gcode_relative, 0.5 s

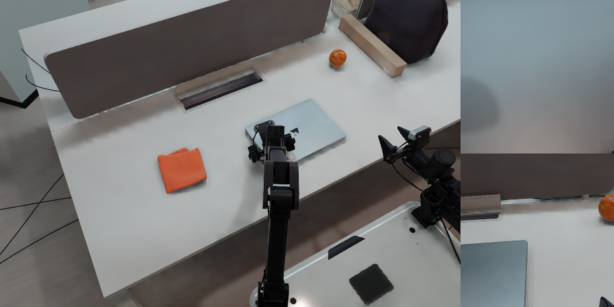R 245 -301 175, 100 1 -1, 0 -100 -7, 88. L 481 6 22, 59 -35 -72, -26 -93 24, 88. Camera -157 526 1115, 51 -28 -82, -47 -88 1

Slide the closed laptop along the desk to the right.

T2 G91 G1 X-7.3 Y-57.2 Z-0.2 A-0.7 B-2.9 C-0.1 S88.2
